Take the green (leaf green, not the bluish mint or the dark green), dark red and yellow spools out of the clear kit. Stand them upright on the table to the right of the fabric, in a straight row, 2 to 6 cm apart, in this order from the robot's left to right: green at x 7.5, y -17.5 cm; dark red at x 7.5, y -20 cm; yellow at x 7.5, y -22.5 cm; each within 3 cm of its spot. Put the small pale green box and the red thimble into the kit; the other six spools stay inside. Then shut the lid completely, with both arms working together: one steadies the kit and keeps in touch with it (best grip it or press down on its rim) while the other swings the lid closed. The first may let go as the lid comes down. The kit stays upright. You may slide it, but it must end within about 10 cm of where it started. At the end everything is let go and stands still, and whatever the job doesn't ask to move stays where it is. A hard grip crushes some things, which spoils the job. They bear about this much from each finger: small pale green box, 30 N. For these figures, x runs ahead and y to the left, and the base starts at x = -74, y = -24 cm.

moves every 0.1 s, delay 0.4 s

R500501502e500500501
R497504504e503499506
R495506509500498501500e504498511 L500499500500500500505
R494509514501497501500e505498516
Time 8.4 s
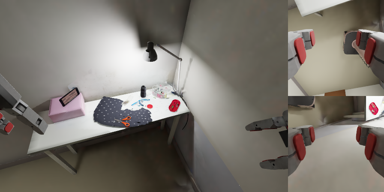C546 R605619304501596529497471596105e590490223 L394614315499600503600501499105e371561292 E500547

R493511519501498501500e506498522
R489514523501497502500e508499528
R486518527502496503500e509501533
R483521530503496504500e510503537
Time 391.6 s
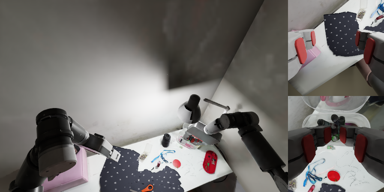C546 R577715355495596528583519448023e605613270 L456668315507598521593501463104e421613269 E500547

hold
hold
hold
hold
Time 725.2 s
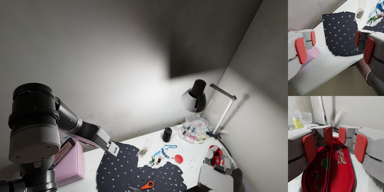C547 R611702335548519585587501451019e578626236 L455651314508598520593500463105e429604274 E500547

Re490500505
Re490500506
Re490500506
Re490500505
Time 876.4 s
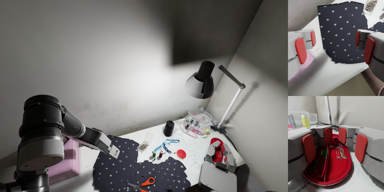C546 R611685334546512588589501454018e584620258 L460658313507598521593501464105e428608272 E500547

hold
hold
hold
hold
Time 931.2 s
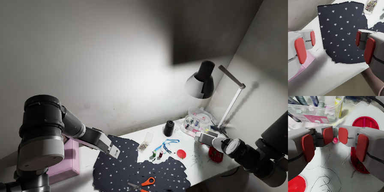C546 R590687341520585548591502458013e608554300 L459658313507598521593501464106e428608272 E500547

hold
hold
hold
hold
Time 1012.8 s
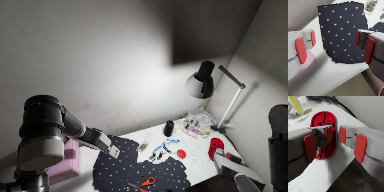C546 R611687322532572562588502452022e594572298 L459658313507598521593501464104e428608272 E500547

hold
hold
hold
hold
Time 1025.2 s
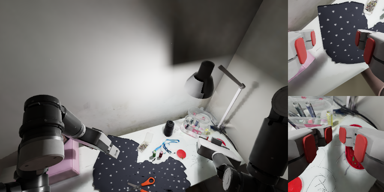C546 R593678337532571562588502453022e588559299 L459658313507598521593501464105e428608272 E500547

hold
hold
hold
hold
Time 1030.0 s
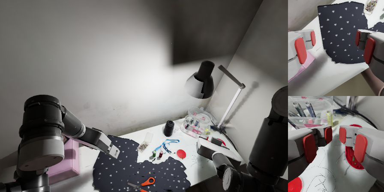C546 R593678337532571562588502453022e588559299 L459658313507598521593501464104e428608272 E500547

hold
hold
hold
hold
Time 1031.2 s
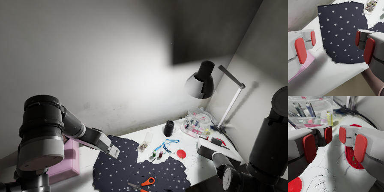C546 R593678337532571562588502453022e588559299 L459658313507598521593501464104e428608272 E500547

hold
hold
hold
hold
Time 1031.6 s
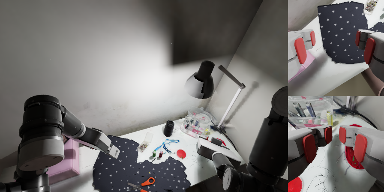C546 R593678337532571562588502453022e588559299 L459658313507598521593501464106e428608272 E500547

hold
hold
hold
hold
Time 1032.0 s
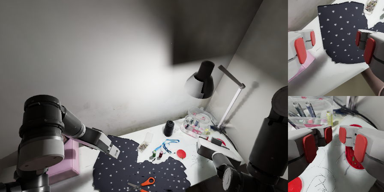C546 R593678337532571562588502453022e588559299 L459658313507598521593501464105e428608272 E500547

hold
hold
hold
hold
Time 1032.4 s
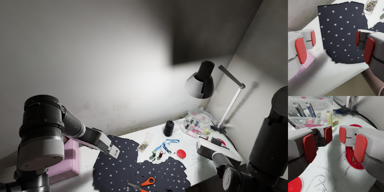C546 R593678337532571562588502453022e588559299 L459658313507598521593501464104e428608272 E500547

hold
hold
hold
hold
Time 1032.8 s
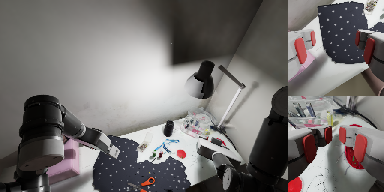C546 R593678337532571562588502453022e588559299 L459658313507598521593501464105e428608272 E500547

hold
hold
hold
hold
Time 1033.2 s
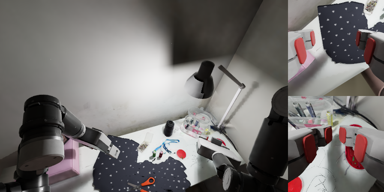C546 R593678337532571562588502453022e588559299 L459658313507598521593501464105e428608272 E500547

hold
hold
hold
hold
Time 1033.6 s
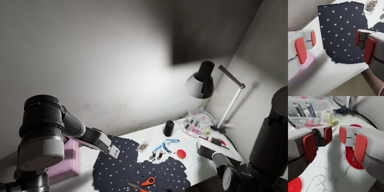C546 R593678337532571562588502453022e588559299 L459658313507598521593501464105e428608272 E500547

hold
hold
hold
hold
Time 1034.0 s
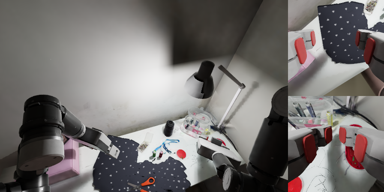C546 R593678337532571562588502453022e588559299 L459658313507598521593501464105e428608272 E500547

hold
hold
hold
hold
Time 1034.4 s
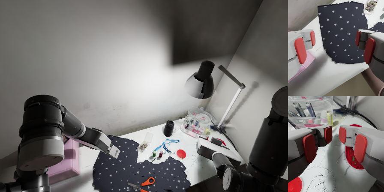C546 R593678337532571562588502453022e588559299 L459658313507598521593501464105e428608272 E500547

hold
hold
hold
hold
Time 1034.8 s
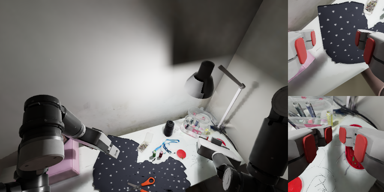C546 R593678337532571562588502453022e588559299 L459658313507598521593501464105e428608272 E500547

hold
hold
hold
hold
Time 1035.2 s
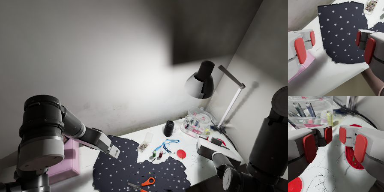C546 R593678337532571562588502453022e588559299 L459658313507598521593501464105e428608272 E500547

hold
hold
hold
hold
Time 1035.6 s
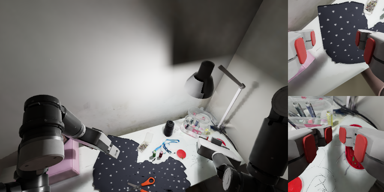C546 R593678337532571562588502453022e588559299 L459658313507598521593501464104e428608272 E500547

hold
hold
hold
hold
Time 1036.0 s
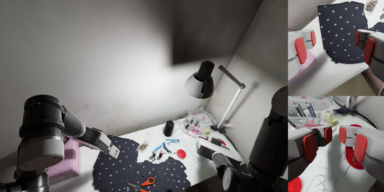C546 R593678337532571562588502453022e588559299 L459658313507598521593501464105e428608272 E500547

hold
hold
hold
hold
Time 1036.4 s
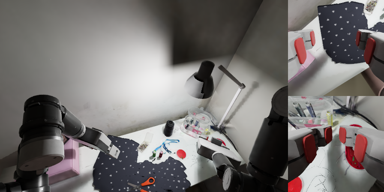C546 R593678337532571562588502453022e588559299 L459658313507598521593501464106e428608272 E500547

hold
hold
hold
hold
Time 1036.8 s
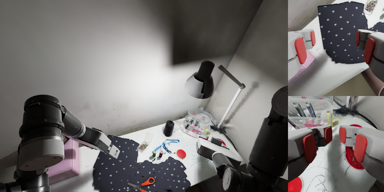C546 R593678337532571562588502453022e588559299 L459658313507598521593501464104e428608272 E500547

hold
hold
hold
hold
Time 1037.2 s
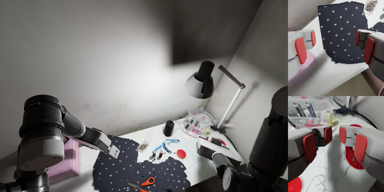C546 R593678337532571562588502453022e588559299 L459658313507598521593501464105e428608272 E500547

hold
hold
hold
hold
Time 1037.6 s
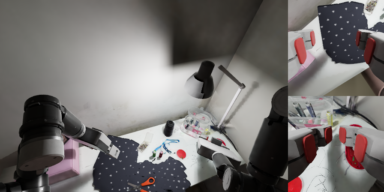C546 R593678337532571562588502453022e588559299 L459658313507598521593501464105e428608272 E500547

hold
hold
hold
R500495498500500500507 L500500500500500499460
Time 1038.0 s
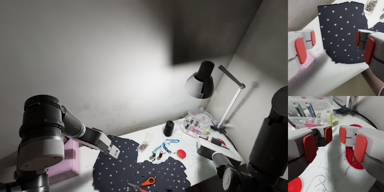C546 R593678337532571562588502453022e588559299 L459658313507598521593501464104e428608272 E500547

R499490498500500500507 L500500500500500499460
R498488497 L500500500500500500465
R498487496 L500500500500500500469
R498487496
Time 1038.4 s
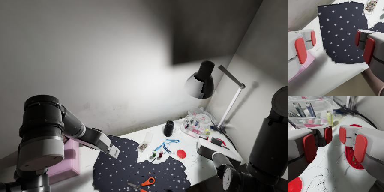C546 R593678337532571562588502453025e588558299 L459658313507598521593501464087e428608272 E500547

R498489497 Le494499504
R497489497 Le493498505
R496489496 L499500501500500500507
R497490495 L500500500500500500506
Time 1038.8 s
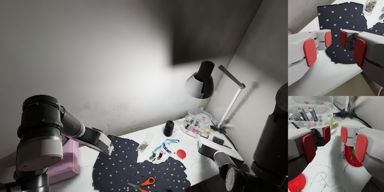C546 R593673336532571562588502453029e588554299 L460658313508597521593501464027e427608272 E500547

R498491496
R497492496
R497492497
R498493497
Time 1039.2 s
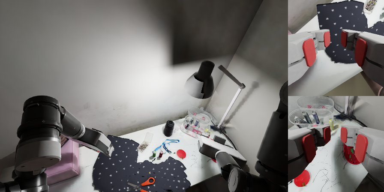C546 R592668334532571562588502453029e587551298 L459659312508598520593500464033e426608273 E500547

R498495497
R498495497 Le494498505
R498495497 L500500500500500500505e494498505
R498496498 L499499500500500500506
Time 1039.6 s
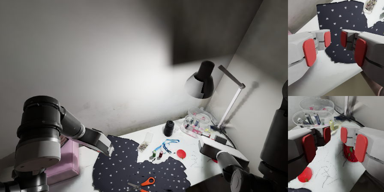C546 R591665332532571562588502453029e587548298 L459659312508598520593500464029e426608273 E500547

R498496498e494493497 L500500499500500500506
R498497498e494493497
R498497499
R499497499
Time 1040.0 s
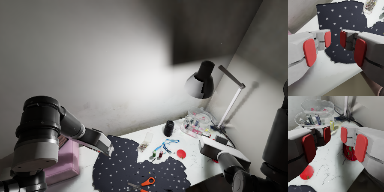C546 R590662331532571562588502453029e586547297 L460659313508598520593500464030e424608274 E500547

R499497499
R499498498
R499498499
R499498499 L500500500500500500507
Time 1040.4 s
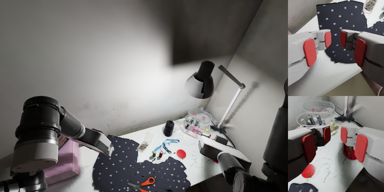C546 R589661330532571562588502453029e584545297 L460659312508598520593500464027e424608274 E500547

R500498499 L500500500500500500506e495498504
R499498499 Le495498504
R499498499e495494497
R499499499e495494497
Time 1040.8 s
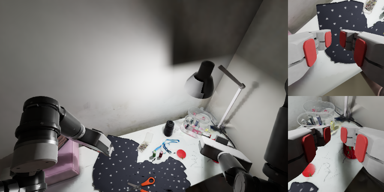C546 R589660330532571562588502452029e584544296 L460659312508598520593500464029e424608274 E500547

R499498500
R499498499
R499498498
R500498499
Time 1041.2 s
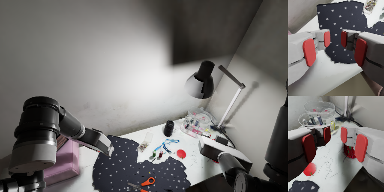C546 R588659329532571563588502453029e583543296 L460659312508598520593500464032e423608275 E500547

R500499499 L500499500500500500507
L500500500500500500506
L500500500
hold
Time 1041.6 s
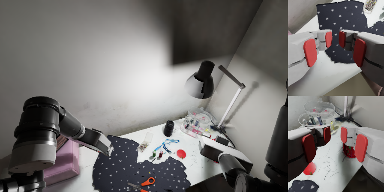C546 R588659329532571562588502453029e582542295 L460659312508598520593500464025e423608275 E500547

hold
hold
hold
hold
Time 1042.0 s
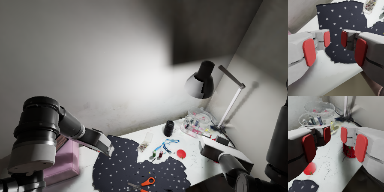C546 R588659329532571562588502453029e582542295 L460659312508598520593500464033e423608275 E500547

L500500500500500500505
L500500500500500500507
L500500500500500500507
hold
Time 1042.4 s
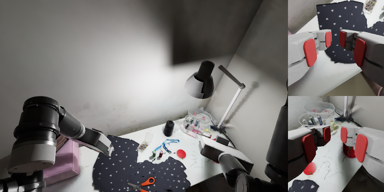C546 R588659329532571562588502453029e582542295 L460659312508598520593500464025e423608275 E500547

hold
hold
hold
hold
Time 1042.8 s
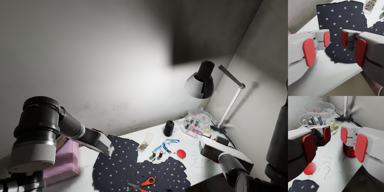C546 R588659329532571562588502453029e582542295 L460659312508598520593500464034e423608275 E500547

hold
L500500500500500500505
L500500500500500500506
L500500500500500500507 B502500494
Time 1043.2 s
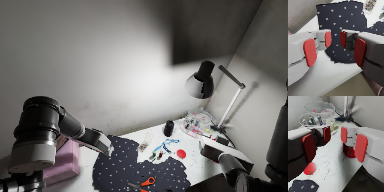C546 R588659329532571562588502453029e582542295 L460659312508598520593500464026e423608275 E500547

B503500489
B505500483
B506499481
B506499480
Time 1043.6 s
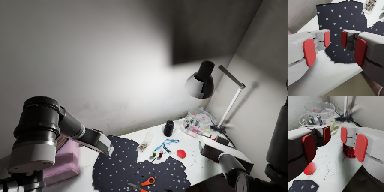C546 R588659329532571562588502453029e582542295 L460659312508598520593500464033e423608275 E500547

B506499479
L500500500500500500505 B506499479
L500500500500500500506 B507499479
L500500500500500500505 B507499479
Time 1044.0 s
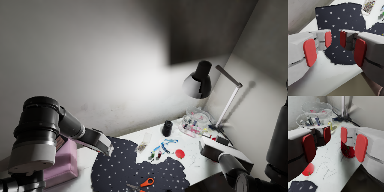C547 R584661329533571562588502452029e578545296 L456662315508598520593500463025e419610278 E500547

B507499479
B506498479
B506498479
B506498479
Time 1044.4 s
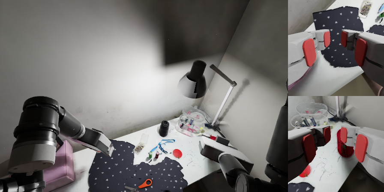C547 R584661329533571562587502452029e578545296 L456662315508598520593500463033e419610278 E500547

B507499479
B507499479
B507499479
L500500500500500500507 B507498479
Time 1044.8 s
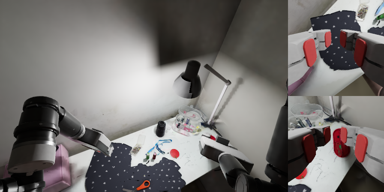C546 R587655329533571562587502452029e580539296 L458656315508598520593500463027e421604278 E500547

L500499500500500500506 B506498479
L500500500 B506498479
B506499479
B507499479
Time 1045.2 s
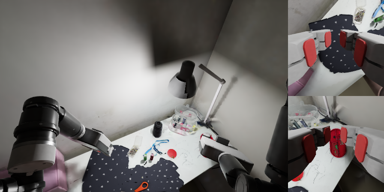C546 R588658327533571562588502452029e581541294 L459658312508598520593500463030e422607275 E500547

B507499479
B507499479
L500500500500500500506 B507498479
L500500500500500500506 B506498479
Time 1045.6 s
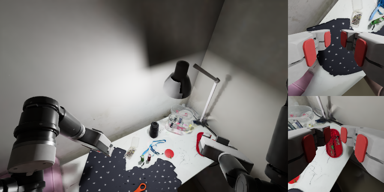C546 R588658327533571562588502452029e581541294 L459658312508598520593500463029e422607275 E500547

B506498479
B506499479
B507499479
B507499479
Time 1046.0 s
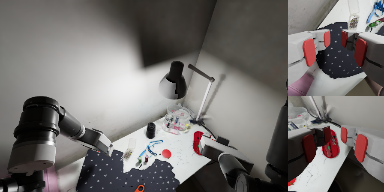C546 R586658330532571562588502452029e580541296 L458658314508598520593500463033e421607277 E500547

B507499478
L500499500500500500505 B507499479
L500500500500500500507 B507499479
L500500500500500500506 B507498479
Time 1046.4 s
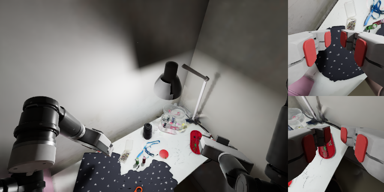C546 R586658330532571562588502452029e580541296 L458658314508598520593500463027e421607277 E500547

B506498479
B506498479
B506499479
B507499478
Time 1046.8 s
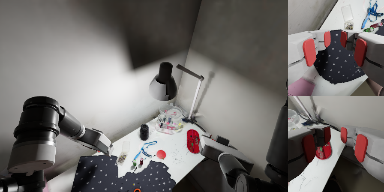C546 R587656330532571562588502452029e581539297 L459656314508598520593500463032e422605277 E500547

B507499479
B507499479
B507499479
L500500500500500500505 B507499479
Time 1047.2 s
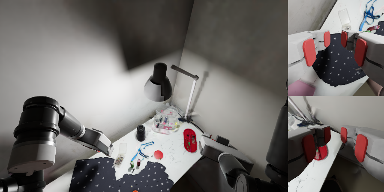C546 R587656330532571562588502452029e581539297 L459656314508598520593500463032e422605277 E500547

L500500500500500500507 B507499479
L500500500500500500506 B505499484
B503499490
B502499495
